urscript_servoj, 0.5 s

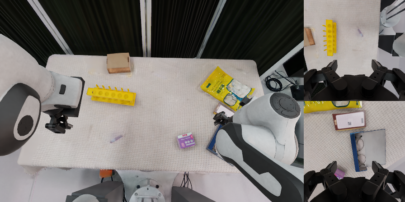R joints 8 -16 -16 -163 -7 148 -10, 361 -291 128, 1 1 -100, -60 -80 -1, 85. L joints 0 -42 1 -153 1 113 44, 338 258 311, 4 -1 -100, -100 -3 -4, 85. Camera 197 12 834, 35 1 -94, 8 -100 2
servoj([0.1317, -0.2708, -0.2795, -2.8365, -0.1275, 2.5783, -0.1725]) # right
rq_move(0) # right
servoj([-0.0013, -0.7261, 0.0191, -2.6674, 0.0089, 1.9790, 0.7751]) # left
rq_move(0) # left

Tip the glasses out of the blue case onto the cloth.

servoj([0.1583, -0.1796, -0.3117, -2.8442, -0.1272, 2.6699, -0.3003]) # right
